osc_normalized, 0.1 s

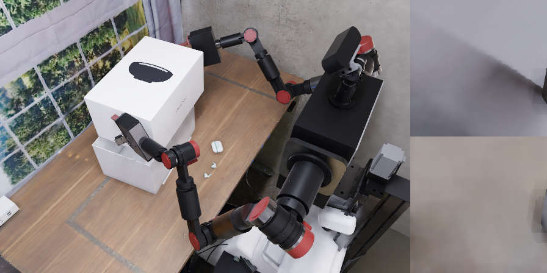R 650 -152 365, 82 49 -31, -33 -5 -94, 63. L 602 263 359, 91 -28 -32, 34 5 94, 62. Camera -28 759 1190, 34 -55 -76, -85 -52 0

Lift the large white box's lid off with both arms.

[-0.021, -0.033, 0.000, 0.000, 0.000, 0.000, -0.77, -0.013, -0.029, -0.003, 0.000, 0.000, 0.000, -0.76]
